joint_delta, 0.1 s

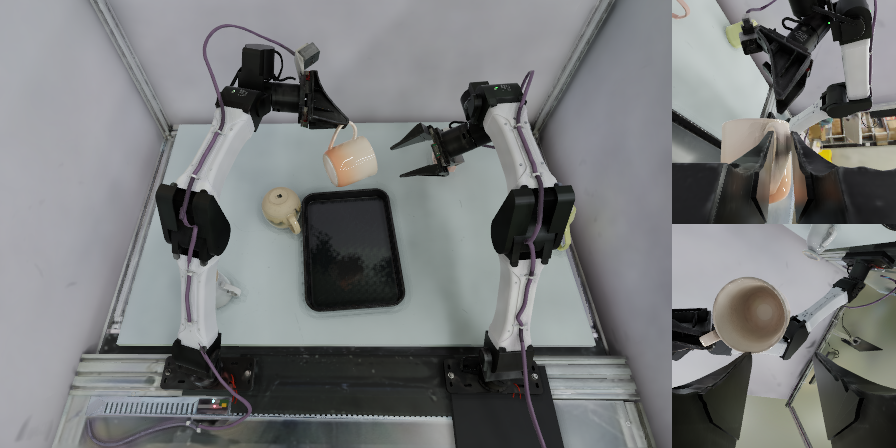R joints 5 124 125 -92 -59 61, 378 -110 285, -7 86 -51, -85 -32 -42, 57. L joints -15 127 129 -32 71 -39, 440 15 342, 4 -99 -16, -39 -16 91, 14. Camera -178 4 947, 52 3 -86, 2 -100 -2

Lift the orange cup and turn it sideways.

R501489486510502510501 L498498504488492500486
